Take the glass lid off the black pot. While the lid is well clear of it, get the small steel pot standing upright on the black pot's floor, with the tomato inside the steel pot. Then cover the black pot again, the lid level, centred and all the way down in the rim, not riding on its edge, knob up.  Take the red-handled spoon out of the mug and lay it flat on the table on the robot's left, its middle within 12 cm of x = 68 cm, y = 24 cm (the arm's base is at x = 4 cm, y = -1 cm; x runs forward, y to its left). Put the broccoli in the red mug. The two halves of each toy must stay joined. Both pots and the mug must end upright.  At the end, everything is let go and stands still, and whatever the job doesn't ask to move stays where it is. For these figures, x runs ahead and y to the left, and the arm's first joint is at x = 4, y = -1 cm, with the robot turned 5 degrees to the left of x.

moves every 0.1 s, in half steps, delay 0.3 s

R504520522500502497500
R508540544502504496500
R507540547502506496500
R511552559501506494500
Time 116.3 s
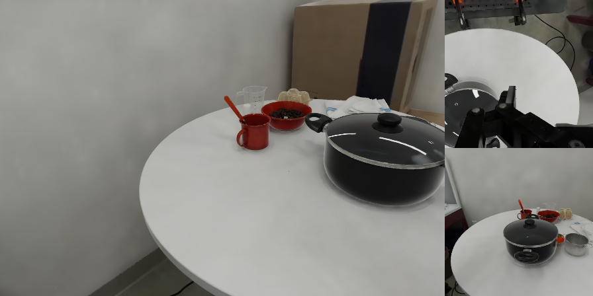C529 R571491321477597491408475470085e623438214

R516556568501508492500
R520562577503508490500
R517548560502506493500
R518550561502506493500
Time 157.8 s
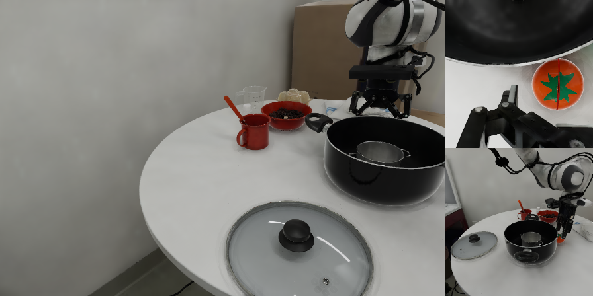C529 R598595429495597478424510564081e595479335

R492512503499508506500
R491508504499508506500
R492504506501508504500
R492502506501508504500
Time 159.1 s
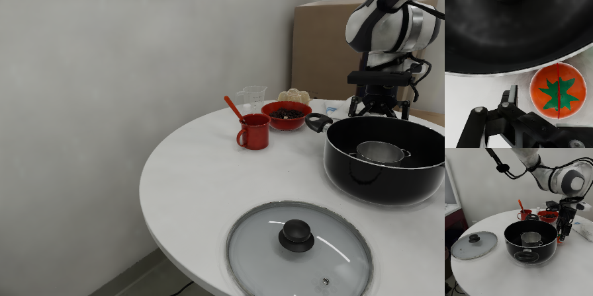C529 R597598429491597477427509567081e596481335

hold
R497498500500498500460
R497498500500498500460
R497498500500500500460
R498500497499500498460
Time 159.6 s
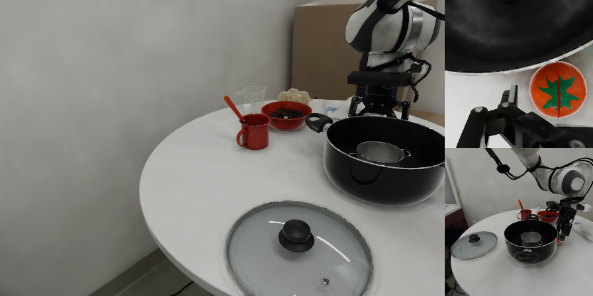C529 R597598429491597477427509567073e596481335

R498500497499500498460
R498500497499500498460
R499500496497500500460
R499500496497500500460
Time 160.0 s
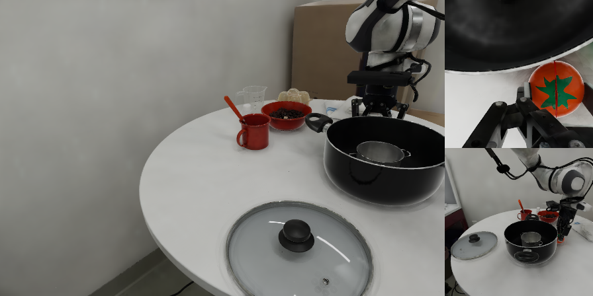C529 R597598429491597478427509567055e596481335

hold
hold
hold
hold
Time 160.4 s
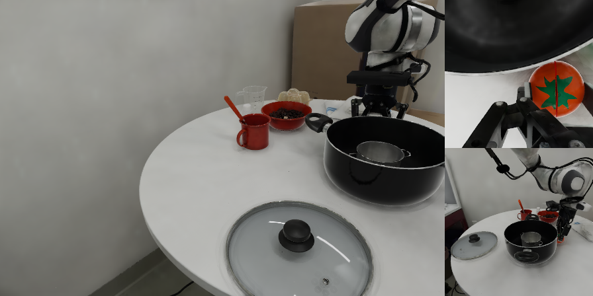C529 R596598429491597477427509567054e596481335

R504466505502498499490
R505432506506498498490
R505386506509498496490
R507346500511498494490
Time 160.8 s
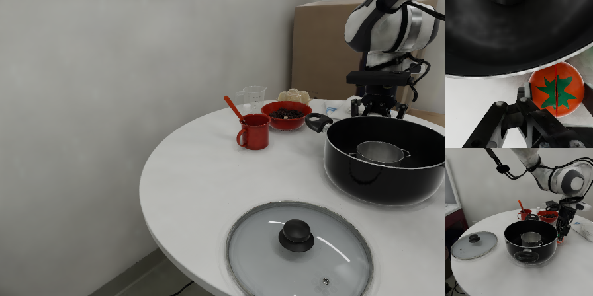C529 R596597429491597477427509567054e596480335

R508320487512498493490
R508362474506500495490
R507364462506500495490
R498402437505500494490
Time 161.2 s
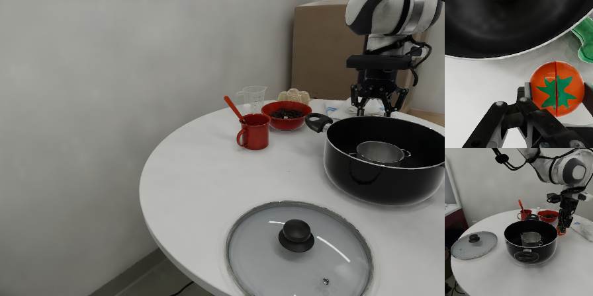C529 R596578434493598483426506567054e595472332

R490424416507500492490
R482440402508500494490
R477472392511498494490
R477498385511498494490
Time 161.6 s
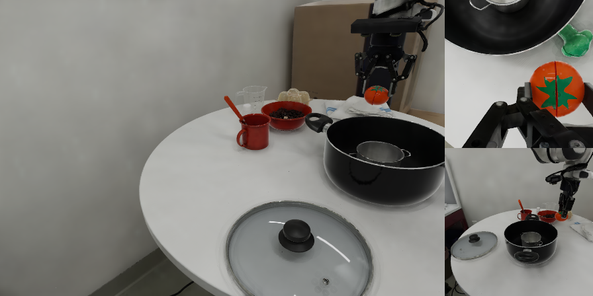C529 R595565431494599486426505568054e594461326

R479520381511500494490
R487520398509500496490
R488522400511500494490
R487520402512498496490
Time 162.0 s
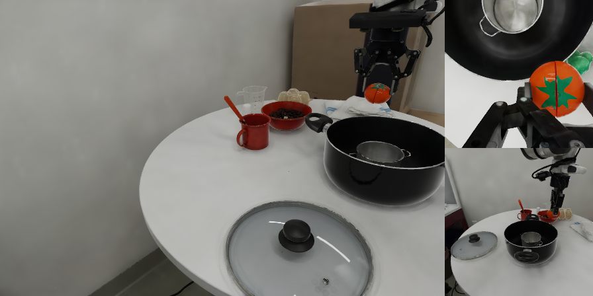C529 R589564420496599489426504567054e591450318

R485520402512498496490
R488514410512498496490
R492512422510500497490
R496510434510500497490
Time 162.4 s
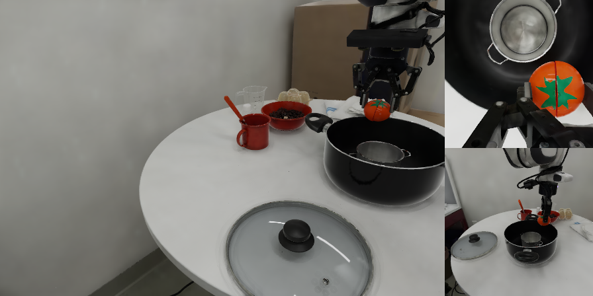C529 R585570409498600492426504567054e589444312

R500510443510500497490
R501506452510498497490
R503504458509498498490
R505498464509498498490
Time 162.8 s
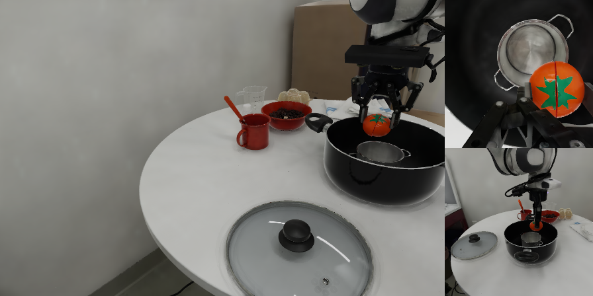C529 R582575401499600495426503568054e588441308

R505496466507500500490
R505494469506500498490
R503494470506500498490
R503494470507498500490
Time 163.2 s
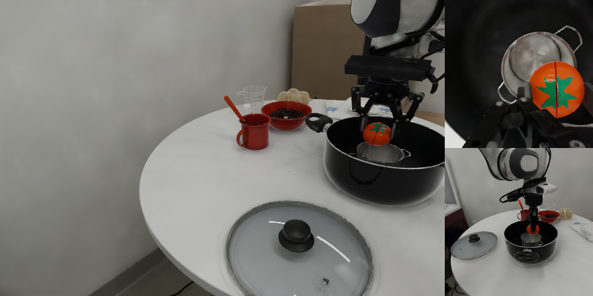C529 R581578398499600497426502567054e588440307

R505490476507498500490
R508488477507498500490
R508484481506498498490
R507482482
